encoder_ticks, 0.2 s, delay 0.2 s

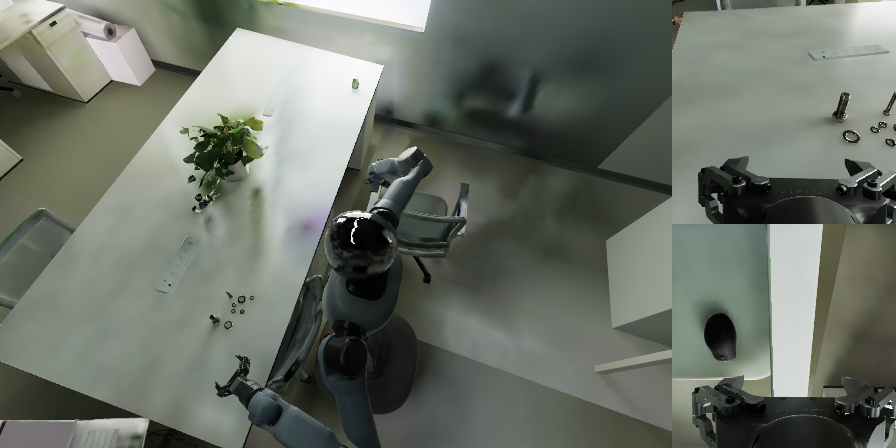R joints -130 15 48 67 -29 6 -26, 84 -829 -71, 1 -42 -91, 100 2 0, 102. L joints 103 -42 -55 -126 -50 35 5, 411 322 133, 75 -24 -61, -29 -96 3, 103. Camera -28 362 1448, 15 -49 -86, -96 -29 0
574,2214,2593,2814,1720,2119,1756,102,3221,1572,1420,613,1479,2446,2106,103

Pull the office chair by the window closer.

794,2226,2377,2737,1698,2132,1777,87,3221,1572,1420,613,1479,2446,2106,103
